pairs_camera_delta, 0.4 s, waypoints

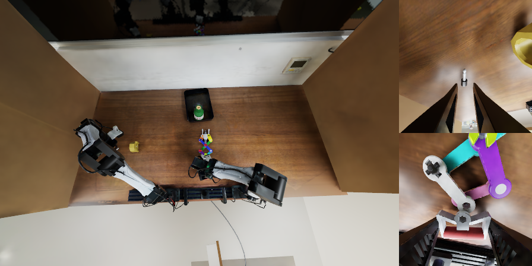R 52 243 859, 0 34 94, 96 -26 9, 76. L -543 88 890, -6 47 88, 87 45 -19, 27. Camera 910, -1 -37 -93

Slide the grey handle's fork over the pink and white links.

R: position x=+4 y=+4 z=-1 rotation rx=+0.0 ry=+0.2 rz=-0.2 grip=-41 | L: position x=+0 y=+0 z=+0 grip=-1
